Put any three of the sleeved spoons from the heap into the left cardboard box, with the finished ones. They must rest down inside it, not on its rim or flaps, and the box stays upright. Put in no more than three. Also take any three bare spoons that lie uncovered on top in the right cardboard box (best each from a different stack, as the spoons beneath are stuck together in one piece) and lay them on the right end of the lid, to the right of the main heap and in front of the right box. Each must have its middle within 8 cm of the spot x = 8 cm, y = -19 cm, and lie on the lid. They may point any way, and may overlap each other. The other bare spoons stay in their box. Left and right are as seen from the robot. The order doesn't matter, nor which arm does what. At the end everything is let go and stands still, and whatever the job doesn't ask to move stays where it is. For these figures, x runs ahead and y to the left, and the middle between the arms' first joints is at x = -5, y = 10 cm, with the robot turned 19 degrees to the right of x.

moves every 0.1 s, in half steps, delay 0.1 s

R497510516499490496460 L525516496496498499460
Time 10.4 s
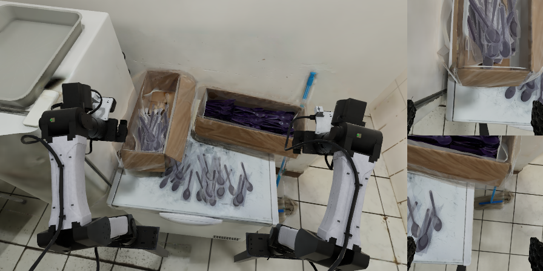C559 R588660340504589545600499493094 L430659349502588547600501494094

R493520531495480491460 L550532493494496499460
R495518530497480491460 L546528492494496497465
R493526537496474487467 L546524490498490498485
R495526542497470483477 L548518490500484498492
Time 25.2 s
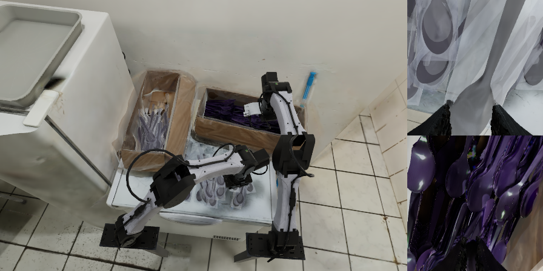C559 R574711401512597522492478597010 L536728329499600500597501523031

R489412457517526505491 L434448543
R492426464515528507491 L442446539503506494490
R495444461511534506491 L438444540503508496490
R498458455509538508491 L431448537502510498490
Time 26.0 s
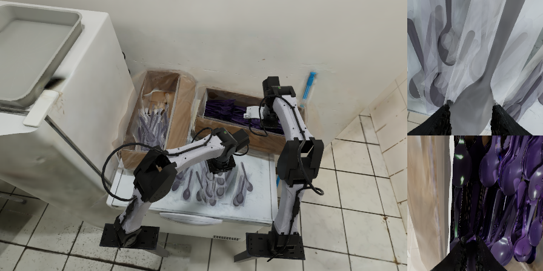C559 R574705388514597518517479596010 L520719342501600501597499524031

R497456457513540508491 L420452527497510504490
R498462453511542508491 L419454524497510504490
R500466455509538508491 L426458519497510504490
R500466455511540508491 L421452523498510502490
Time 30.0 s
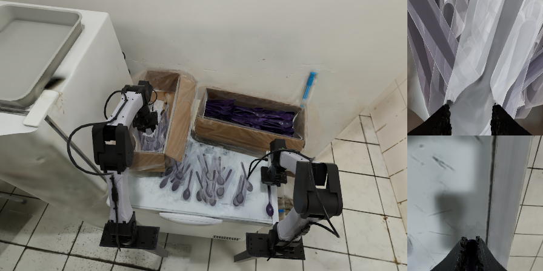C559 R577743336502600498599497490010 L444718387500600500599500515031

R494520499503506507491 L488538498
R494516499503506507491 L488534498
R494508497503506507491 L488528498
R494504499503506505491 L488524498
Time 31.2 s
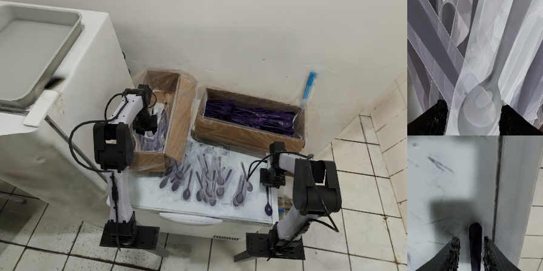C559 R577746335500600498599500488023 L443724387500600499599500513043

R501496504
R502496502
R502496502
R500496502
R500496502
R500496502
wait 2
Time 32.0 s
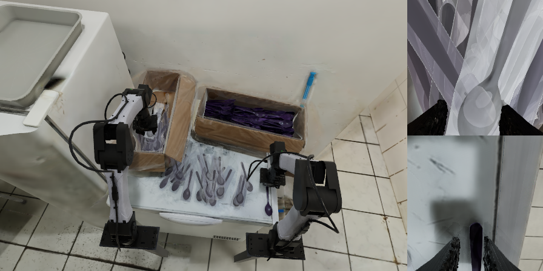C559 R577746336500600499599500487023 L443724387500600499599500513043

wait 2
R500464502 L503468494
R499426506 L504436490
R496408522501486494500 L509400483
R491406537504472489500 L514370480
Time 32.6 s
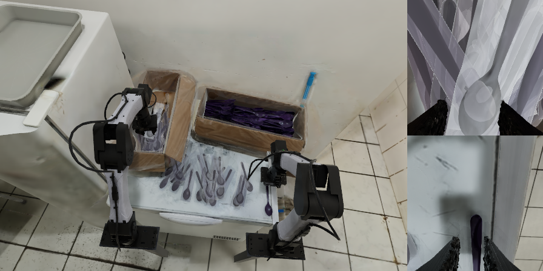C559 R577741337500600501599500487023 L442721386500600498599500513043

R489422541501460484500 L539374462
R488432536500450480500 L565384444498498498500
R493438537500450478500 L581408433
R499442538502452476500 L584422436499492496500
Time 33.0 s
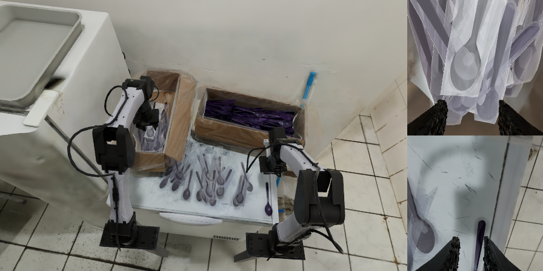C559 R574728345503600508600497503023 L448710383499600497599501511043

R500450535500458478500 L573436444501490496500
R500452536502458478500 L573450442499488494500
R499452538502458478500 L575462440497488493500
R500456536502460478500 L573466440497488493500
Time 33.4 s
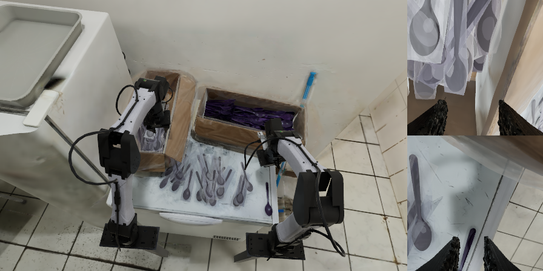C559 R572720351509599513597489521023 L461704377499600496599501511043

R499456540502458478500 L577468440499488494500
R498458544500458476500 L577468440499488492500
R498462544500460478500 L574468446499488492500
R498470546500460478500 L576472448501488492500
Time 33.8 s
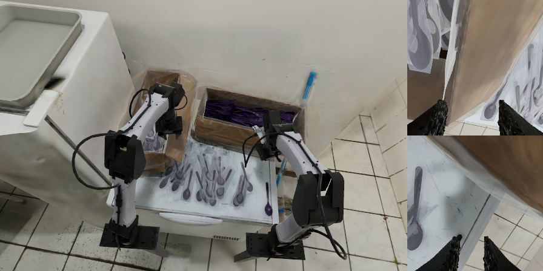C559 R571712358513597521591480536023 L473705370500600493599501512043

R500478547498458475500 L578478449501488492500
R498482546498460475500 L574482450501488492500
R497480554500458476500 L577486455504488489500
R496480560500458476500 L577490457504488489500
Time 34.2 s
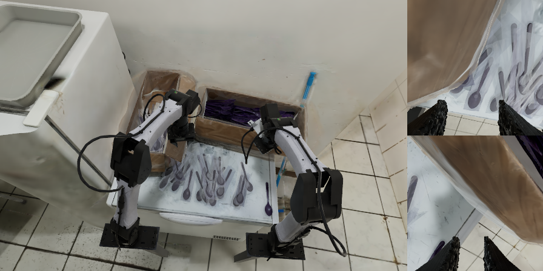C559 R570707364516595527582472550023 L484707363499600490599502513043

R497480562502460478500 L574492460504488489500
R497484575500464478500 L574494462506488489500
R495486586500466480500 L571500466504488489500
R493488598501466480500 L569504463504488489500
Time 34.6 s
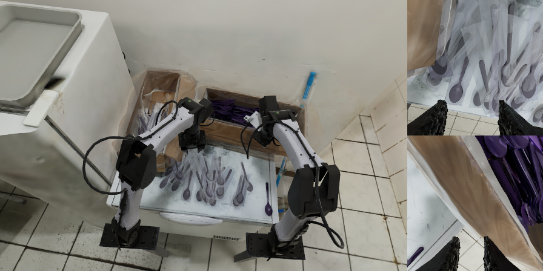C559 R569702373517593532571466562023 L495710356500599490599501514043

R495496572499472482500 L555498475504490489500
R498504571499474482500 L555504473502490490500
R498508579499474482500 L559508474502490490500
R497508599501472482500 L569518465499490492500
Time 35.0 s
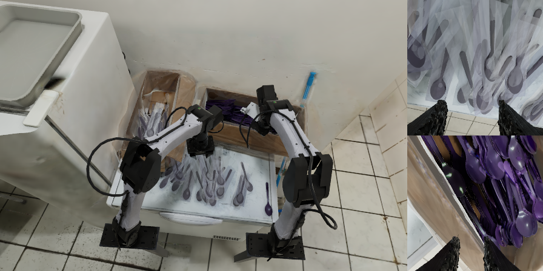C559 R568700385517591537561460568023 L503712352503600491599499516043

R499514577499476484500 L556518469497492493500
R501516575499476484500 L554528471495492495500
R500518581499474482500 L552536472495490495500
R499518599501472482500 L558542468495490495500
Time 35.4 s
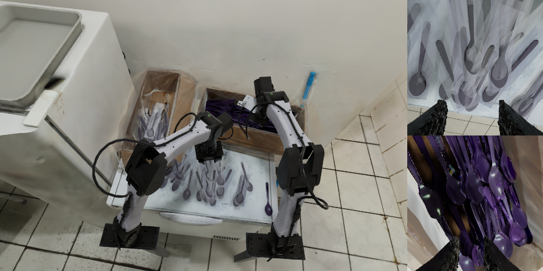C559 R566699397517589541551456574023 L512715348505600491599497516043

R501524575499478484500 L552532470495492495500
R505544566496480485500 L548536472495492495500
R507558566495484485500 L545542477497492493500
R504566580496484487500 L545548477497492493500
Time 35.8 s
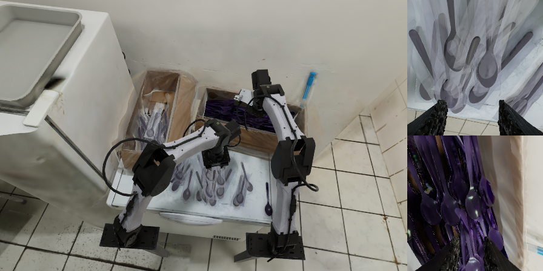C559 R565700409516587546542452577023 L518721344505599490598496517043

R508562560496488489500 L538538480497494495500
R509568540493492491500 L533538485497494495500
R509562532495494493500 L526534490497494495500
R506560538499496494500 L522536490497494495500
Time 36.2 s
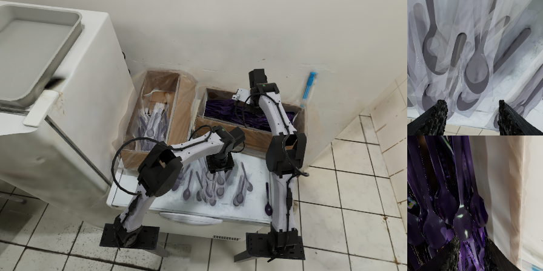C559 R564707416517587546537452579023 L523727342506599490598496518043

R506562538499496494500 L519534487496496497500
R506552536 L517528487
R506542536503498494500 L514522488
R506536536505498495500 L512520488
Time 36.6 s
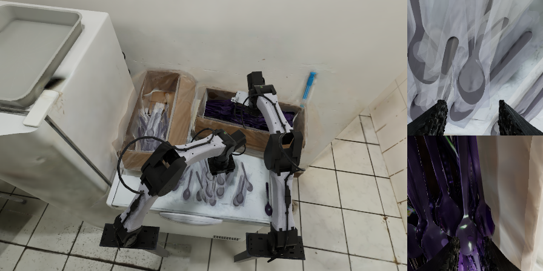C559 R564713418517588543536453581023 L524732342507599490598495519043

R506536534505498497500 L510520490
R506540534505498497500 L510522490
R507542532 L510522488
R507542532 L508522487
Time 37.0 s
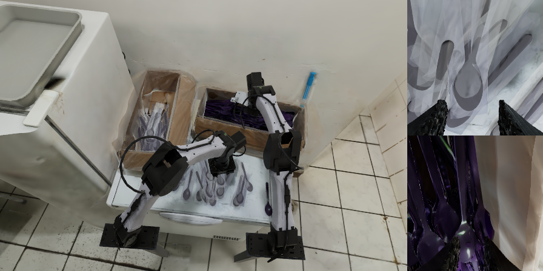C559 R564715419517588544536453581023 L525734342507599490598495519043

R505540529 L508516487
R506538525 L506512489
R506534523 L506508489
R506528523 L506506487
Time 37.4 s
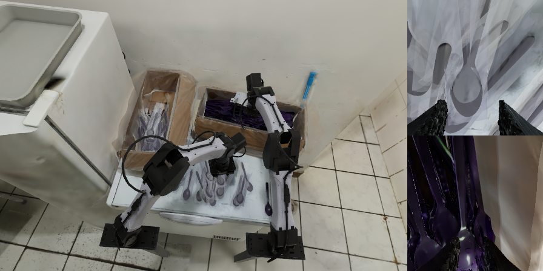C559 R564717420517588545536452580023 L525736342507599490598495519043

R506526523 L506506487
R506526521 L504506487
R507524517 L504504489
R506516511 L503502492
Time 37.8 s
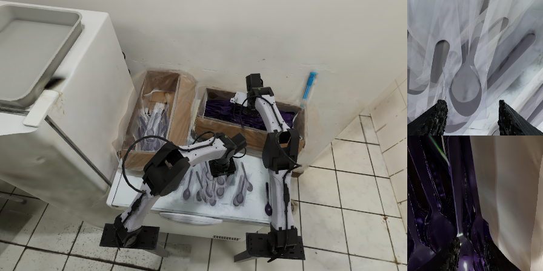C559 R564719422517588545535452580023 L526736341507599490598495519043

R503502507
R501494504
R500492502
R500494500
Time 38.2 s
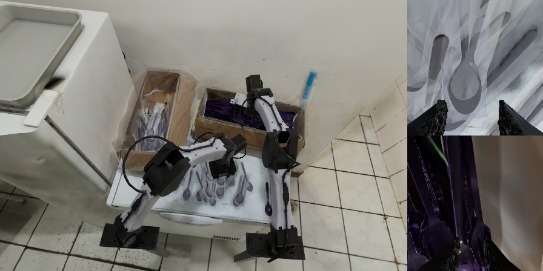C559 R565721423517587545534452581023 L526737340508599489598495520043

R500494500
R500494498
R500496498
hold
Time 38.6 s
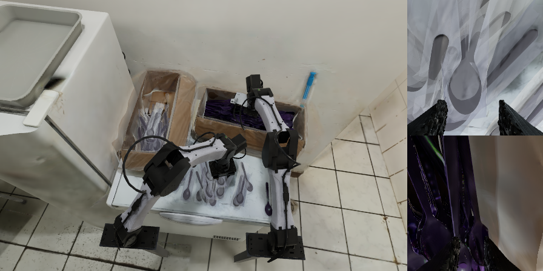C559 R565720423518587546534451580023 L526737340508599489598495521043

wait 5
R501510496496502499500 L500510498500500502500
R501518496496504499500 L499518494497500504500
R501520496494504499500 L499520494
R499526496494504499500 L499518496497500504500
R499532494492504501500 L498514498
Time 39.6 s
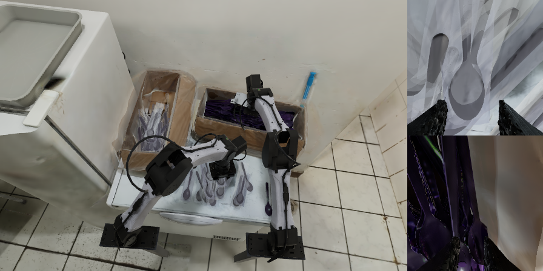C559 R565720424518587546534450580023 L526739339506599487598497520043

R499538492492504501500 L498512500500500502500
R501542492490504500500 L496514497497500504500
R499544492490504500500 L494518497
R499544492490504500500 L494516497
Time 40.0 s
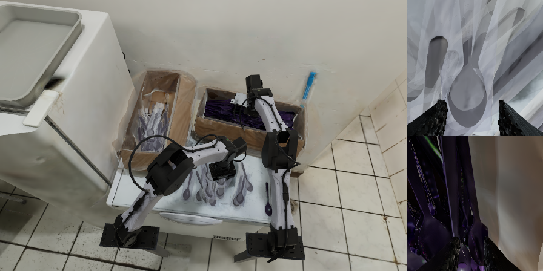C559 R566721424519587545534451580023 L526741339505599486598498520043

R499538492490504500500 L496508497
R499530492492504501500
R499524492494504501500
R499524492494504501500 L496502497
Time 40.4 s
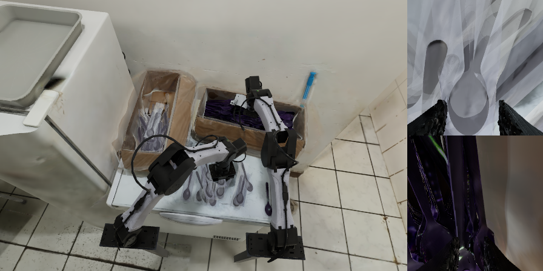C559 R566724424519588544534452581023 L525743339504599486598499520043

R499524492494504501500 L494502497
R499524492494504501500 L496500497
R499524492494502501500
R501520492494502501500
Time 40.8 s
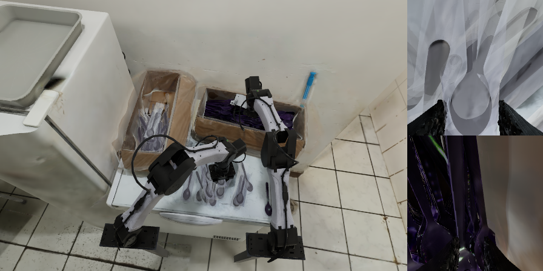C559 R566724423519588544535452581023 L525743339504599485598499520043

R501512494
R499504496
hold
R498494502
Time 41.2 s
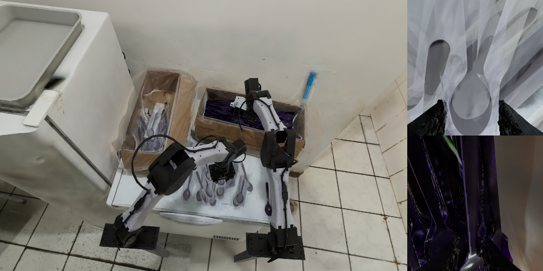C559 R566727422520589541535455582023 L525743339504599485598499520043

R500494502
R500494502
R500494502
R500496502
R500496502
R498496502
R498496502
R498496502
R500496502
R500496502
R500496502
R498496502
hold
R500498502500500500477 L500498500500500502460
R500498500500500500477 L500498500500500502460
R500502500500500500491 L500498500500500502471
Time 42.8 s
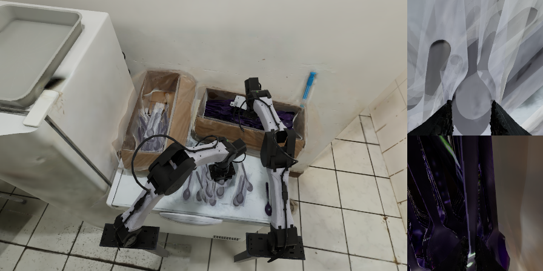C559 R566726423520589542536454581009 L525743339504599485598499520030

R501506496498500500492 L500498502500500500471
R501506496498500500492 L500498502500500500471
R500492498500500500492 L500484502
R500478500504500501492 L500468502
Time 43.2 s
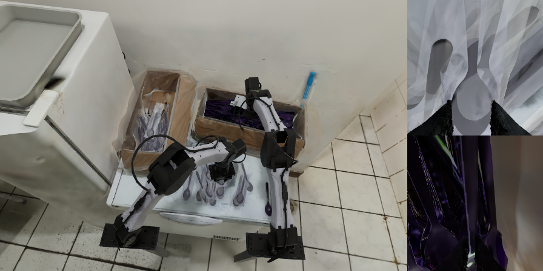C559 R566726423520589542536454581009 L525743338503599485598500520030

R500452490 L502450502
R501428480 L506434503
R501402470 L506412501
R502378464 L506396499
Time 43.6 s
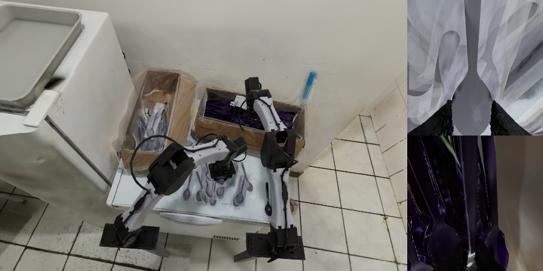C559 R566725422520589541536455582009 L524740338501599484598502520030

R502376466508500501492 L507394497
R504390466506500501492 L503404496
R503424474 L497436495
R501452480 L495462495
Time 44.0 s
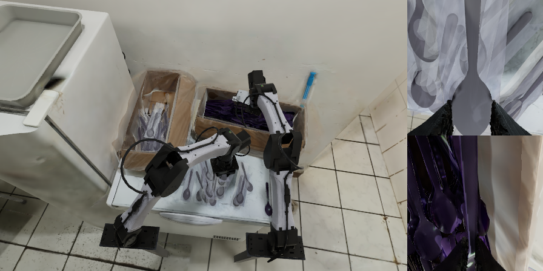C559 R566712418519588543536453581009 L526727338503599485598500519030

R500464488 L497476495
R501462492 L502478500
R501460496506500501492 L504478503
R501460496506500501492 L506478503503498494490
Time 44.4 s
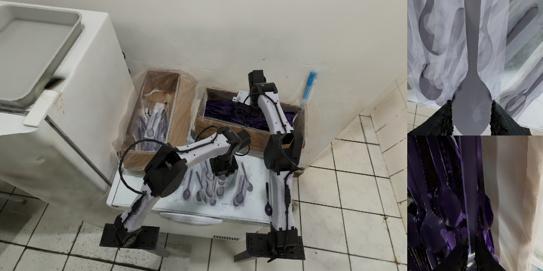C559 R566711417520589541536455582009 L525726337501599484598502519030

R499460496506500501492 L506478503503498494490
R498462500508500501492 L506482503
R500474502506500501492 L506488503
R500492502 L504496501
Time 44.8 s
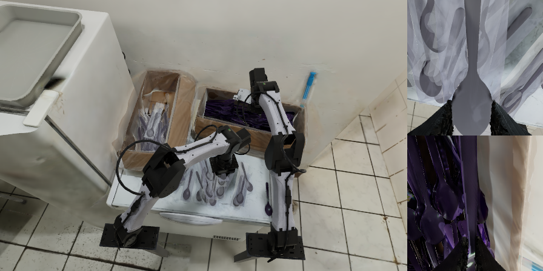C559 R566706416519588543536453581009 L525723338503599485598500520030

R500508500
R500514502 L500504498
R500514502 L500504498
R500512500 L500504500
R500512502 L498504500
R500512500 L498504500
R500512500 L498504500
R500512502 L498504500
R500512502 L498504500
R500512500 L498504500
R500512500 L498504500
R502512500 L498504500
R500510502
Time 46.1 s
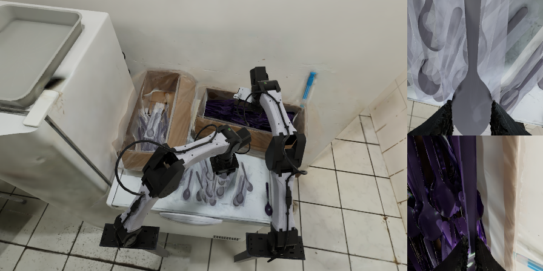C559 R566705416519588544536452580009 L526723338504599485598499520030

R500508502 L498504500
R500508502
R496490479 L480490511502504502490
R492472454 L459478523504506501490
R489458447 L455474525504508501490
R487418445509510506492 L437460536506510501490
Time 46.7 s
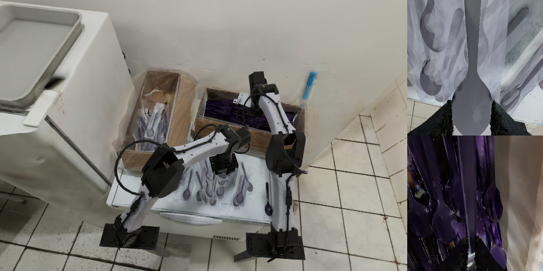C559 R567712411520591537536458584009 L524722339504599485598499520030

R487398445517520509492 L430452541508512503490
R493412436514526511492 L426454538508514503490
R498434429508530512492 L420454537507516505490
R501450423506534513492 L418454538509518508490
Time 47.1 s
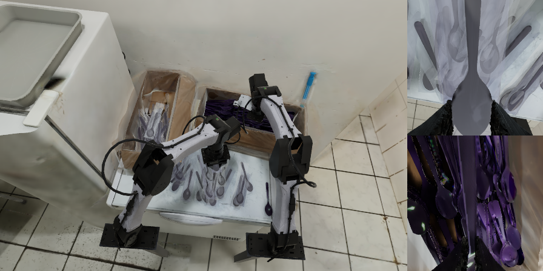C559 R566705402520591536544459580009 L516715345506599487598497518030

R503458423504534513492 L418456538509518508490
R502460419504536513492 L416454540509518508490
R500456419504536515492 L417448542511520506490
R498458418504534515492 L421446543511520506490
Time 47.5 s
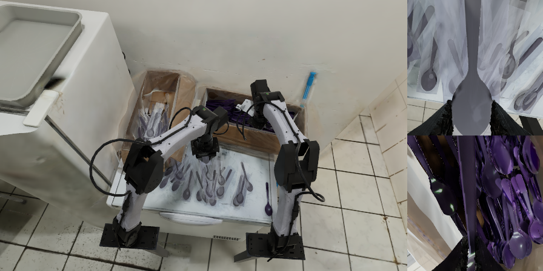C559 R567705391520593531559463572009 L506710350504599488599497514030

R498466416502534514492 L423444547513520504490
R499474413499536516492 L422444549513520504490
R498480416497534516492 L423448547513520504490
R496488416497534516492 L418450549513520504490
